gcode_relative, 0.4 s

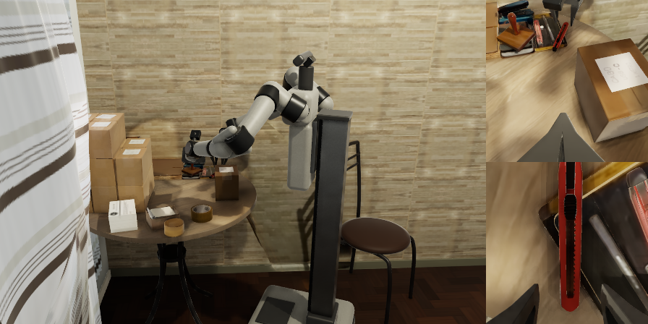R 551 -317 47, 2 14 -99, 99 -12 0, 45. L 484 60 226, 14 -87 -47, -99 -17 1, 0. Base. Camera -339 1728 883, 32 -88 -34, -94 -35 0

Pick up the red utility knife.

T1 G91 G1 X1.5 Y0.7 Z0.6 A-0.2 B-0.1 C0.4 S45.9
